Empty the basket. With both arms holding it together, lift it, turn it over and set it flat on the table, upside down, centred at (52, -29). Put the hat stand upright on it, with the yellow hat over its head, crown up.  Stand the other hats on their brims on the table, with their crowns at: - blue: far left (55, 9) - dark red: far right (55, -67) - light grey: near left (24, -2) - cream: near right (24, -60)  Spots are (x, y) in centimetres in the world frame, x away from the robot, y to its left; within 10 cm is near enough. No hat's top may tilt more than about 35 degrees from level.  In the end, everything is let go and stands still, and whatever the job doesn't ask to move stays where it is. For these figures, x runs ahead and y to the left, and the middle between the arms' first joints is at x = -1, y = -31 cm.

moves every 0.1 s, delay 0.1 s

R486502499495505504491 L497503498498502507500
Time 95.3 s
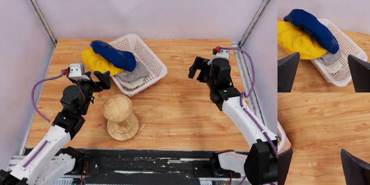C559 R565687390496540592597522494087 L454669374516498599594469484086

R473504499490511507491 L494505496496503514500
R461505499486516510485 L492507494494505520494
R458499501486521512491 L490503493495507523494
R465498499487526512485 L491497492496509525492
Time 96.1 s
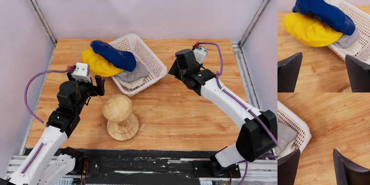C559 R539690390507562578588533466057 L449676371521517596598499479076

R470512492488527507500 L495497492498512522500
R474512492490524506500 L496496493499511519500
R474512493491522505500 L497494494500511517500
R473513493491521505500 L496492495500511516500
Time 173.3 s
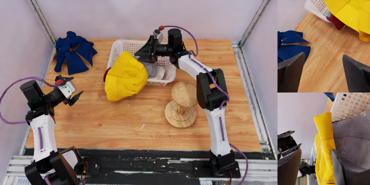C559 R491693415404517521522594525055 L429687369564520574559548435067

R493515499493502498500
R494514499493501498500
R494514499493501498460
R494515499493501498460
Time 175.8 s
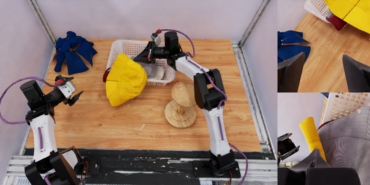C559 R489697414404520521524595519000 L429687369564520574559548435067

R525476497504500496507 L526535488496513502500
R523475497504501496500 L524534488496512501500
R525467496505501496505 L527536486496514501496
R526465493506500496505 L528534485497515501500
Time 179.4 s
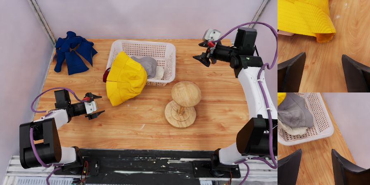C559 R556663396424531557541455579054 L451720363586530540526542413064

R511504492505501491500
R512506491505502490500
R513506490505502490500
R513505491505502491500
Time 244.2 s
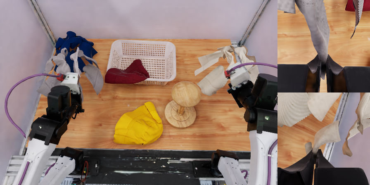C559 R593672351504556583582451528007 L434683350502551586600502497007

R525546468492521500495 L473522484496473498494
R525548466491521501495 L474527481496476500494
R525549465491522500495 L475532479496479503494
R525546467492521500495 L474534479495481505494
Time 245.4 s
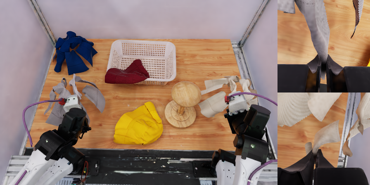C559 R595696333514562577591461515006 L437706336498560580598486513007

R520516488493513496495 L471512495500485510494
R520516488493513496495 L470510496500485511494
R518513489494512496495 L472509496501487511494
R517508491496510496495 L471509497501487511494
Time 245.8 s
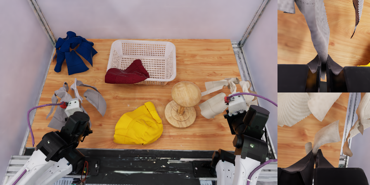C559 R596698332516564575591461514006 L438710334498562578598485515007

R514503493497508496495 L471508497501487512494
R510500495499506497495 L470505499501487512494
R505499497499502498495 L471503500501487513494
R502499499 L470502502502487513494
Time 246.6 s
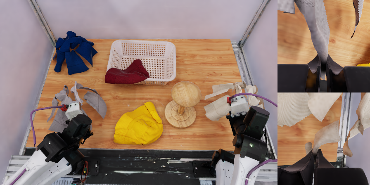C559 R600700330524566571591459507006 L437712332496563577597485518007

L476498503502491511494
L481497503502492509494
L486497503502495507494
L491497503502497505494
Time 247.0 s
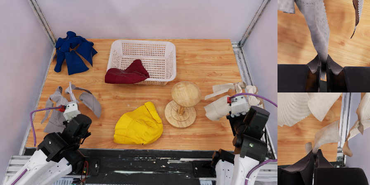C559 R600700330524566571591459507006 L433713332487563577597491524007

L495496503503498502494
L498497502
L500498501
L502499501
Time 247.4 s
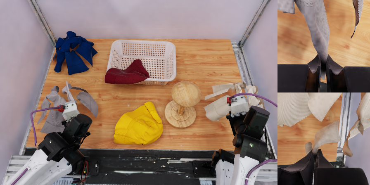C559 R600700330524566571591459507006 L431712333482561577596495527007

L502499500
L502499500
L502499500
L502500500
L502500500
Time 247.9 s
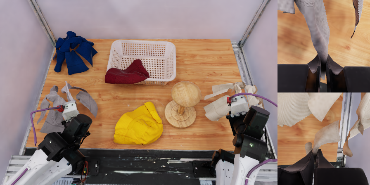C559 R600700330524566571591459508006 L431712333482560578596495527007

hold
hold
hold
hold
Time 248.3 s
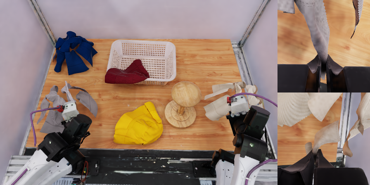C559 R600700330524566571591459508006 L431712333482560578596494527007

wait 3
R497509500502501500495 L504508499
R493518499504501500495 L507515498
R491527499506501499495 L508521498
R490535499506502500495 L506521499
R497526501505504500495 L502512502502496500494
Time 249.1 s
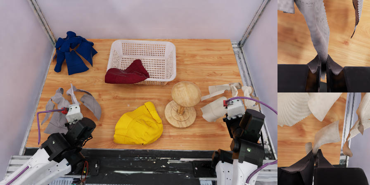C559 R596704330521563574590458510006 L434717331486562577597494522007

R501522502504506500495 L500509503502495500494
R504519503505507500495 L498507504502495500494
R503518503505506500495 L498507503502496501494
R502518503504505500495 L498509502502497501494
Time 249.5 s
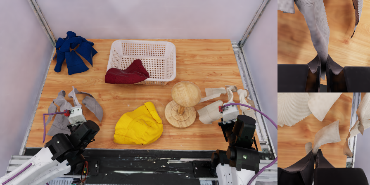C559 R594710329521561576591458509006 L435721331485562577597493524007

R504516504503505500495 L498507502502497501494
R505516504502505500495 L497508502502497502494
R505512504502505499495 L497504503502497502494
R505511504503504499495 L497501503502497502494
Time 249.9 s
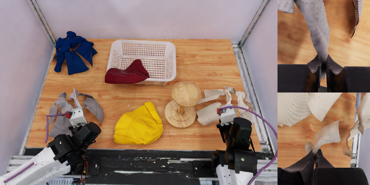C559 R594714329521561576591459508006 L435724331485562577597493524007

R505511504503504499495 L496501503501497502494
R505514504503504500495 L496501502501497502494
R504514503502504500495 L496501502501498502494
R504511503502503500495 L496501501501498502494
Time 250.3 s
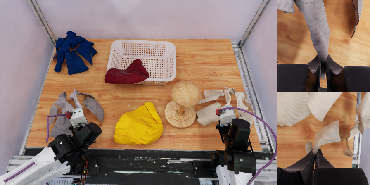C559 R594715329522560577591458507006 L435724332485561578597492524007

R503510503501503500495 L495501501500498502494
R504508503501504500495 L496501501
R503508503 L496501500
R504508502501504500495 L497501500
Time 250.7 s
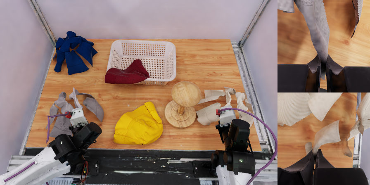C559 R594716329522560577591458506006 L435724332485561578597492525007

R504508503501503500495 L497501500
R503506502 L497501499
R502501502 L498501499
R502498502 L498501499
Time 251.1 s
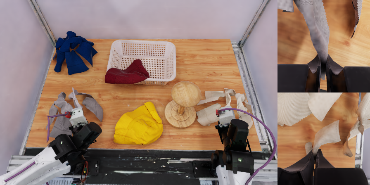C559 R595718330523560577591459505006 L435724332484560578596492526007

R502499501 L498501499
L498501499
L499501498
hold
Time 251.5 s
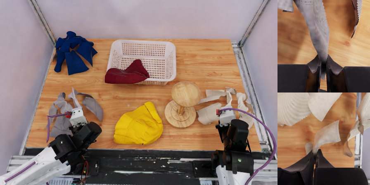C559 R595718330524559577591458504006 L435724332484560578596493526007

hold
hold
hold
L499500499
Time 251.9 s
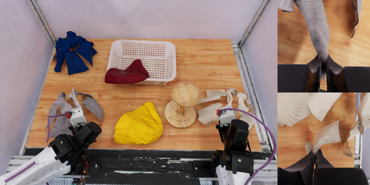C559 R595718330524559577591458503006 L435724332484560578596493526007

L498501499
L498501499
hold
hold
hold
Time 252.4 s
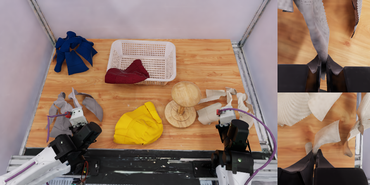C559 R595718330524559577591459503006 L435724332484560578596493526007

hold
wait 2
R500500499499500499529 L499500499500500501528
R500500499499500499529 L499500499500500501528
R500500499499501500525 L500500499500500500525
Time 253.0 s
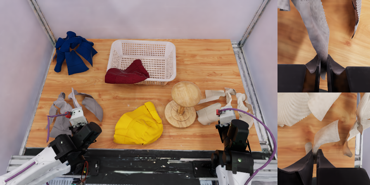C559 R595718330523559578591459504020 L434725332482561577596495526020

L504498502
L506497504502500496500
L507497504502500496500
L507497504502500496500
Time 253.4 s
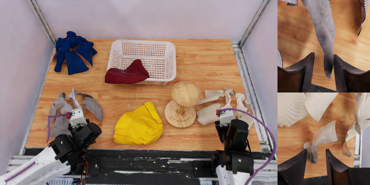C559 R595718330524559577591458504034 L433725331481561577597498526033

R498493492 L507487500502500496500
R495485485 L507477496502500497500
R494472482 L505464494
R496461481 L502453494502497498500
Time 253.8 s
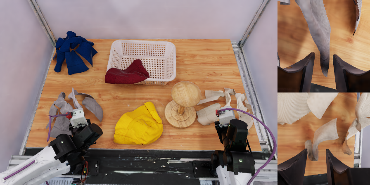C559 R594716329523559577591458505034 L435723330484561577597496523033

R501452487 L497444497501495498500
R504448493498504500500 L494439498500495500500
R504446498497503500500 L492435500500496501500
R503443501497502500500 L491434500500497501500
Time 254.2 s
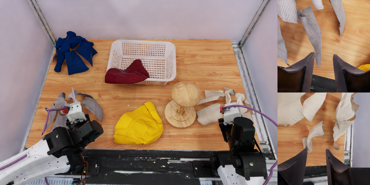C559 R593700327523557579591458505034 L438707330486561578597493523033

R499444505499501501500 L485437505501498503505
R494445509500500503500 L479438511502499505505
R488458512501499507500 L475448517503502507515
R484470513503497511500 L479457521503508507512
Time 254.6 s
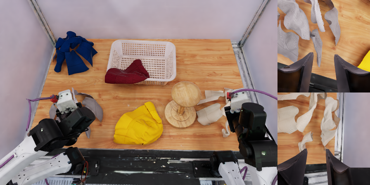C559 R592682331522557579591459504034 L433687333481557580595492529039

R484477513504497514500 L486462526505513506509
R486484509504497512500 L497468522506516503500
R481481514506495514508 L502462527509518502511
R475479519507493515508 L502458530511519502511
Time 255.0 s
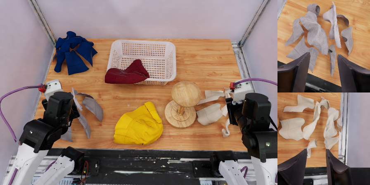C559 R589676335517558580594467504035 L424680338473556578595500532050

R471474525508492517506 L496453535513516502508
R476475522508494515500 L499458531512515502500
R472473525509493517500 L509467523510516501500
R469471526510492519500 L514475515509514500500
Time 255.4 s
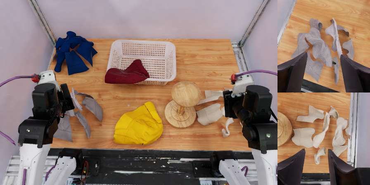C559 R584673340507558581597478507041 L418674345475552582596502528059

R469468526510492519500 L514477509509511499500
R467466529510490520506 L511478508509508498500
R465464530510490521506 L509479506508506498500
R467466527509490520505 L508479506508505498500
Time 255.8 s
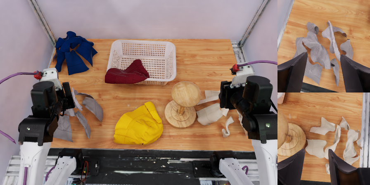C559 R577668348495555584599493511045 L420673347480551584598503521059

R464465526509490521500 L507481505507504498500
R461464525510489522500 L504486503506503498500
R464467521509490520500 L503494501503502499500
R460468519508492521505
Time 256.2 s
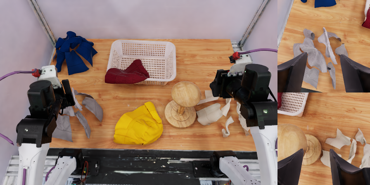C559 R569663357481551584598510516048 L422668348485546587599500517059

R456468517507495522505
R460470513506496520500 L499502500
R459474512504501520500 L499502500
R461477511502506520500 L499502500
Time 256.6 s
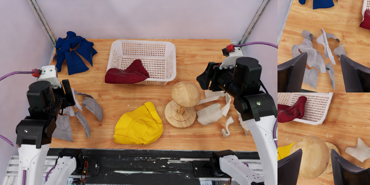C559 R556660362467545583593528522052 L422667348486545588599500516059

R463479510502507519500 L499502500
R463481510501510520500 L499502500
R465482511501512520500
R465484509501512519500
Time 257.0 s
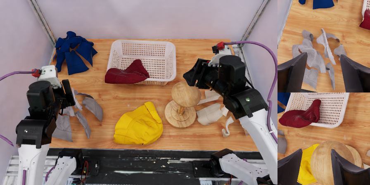C559 R543659363463543582589541518052 L422667348486545588599500516059

R464487510500512520500 L499502500
R464488511499513521500
R466489510499512520500
R464491510499512521500
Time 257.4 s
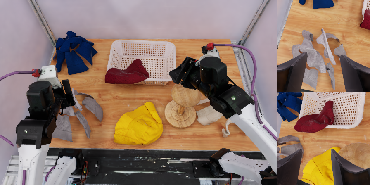C559 R530659364463541583583555510052 L422667348486545588599500516059

R463490510499512521500
R465489510499512521500
R463492510498511521500
R463491510498512522500
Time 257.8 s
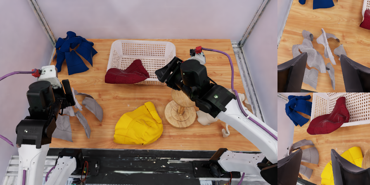C559 R517661366463539584574567501052 L422667348486545588599500516059

R465487510499511521500
R464489510499511522500
R464489511500511523500
R466490511500511523500
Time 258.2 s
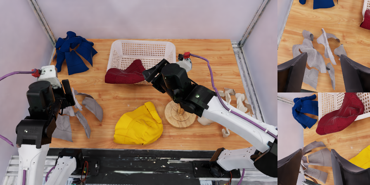C559 R504665367465539585563577491052 L422667348485545588599500516059

R466496512501511522500
R467501513501511521500
R466505513501512520500
R476503510501510516500
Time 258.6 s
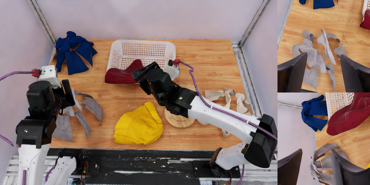C559 R492669369466535587549586485052 L422667348485545588599500516059

R477508510501510515500
R478509511501510516500
R474514512501511517500
R479514509501508513500
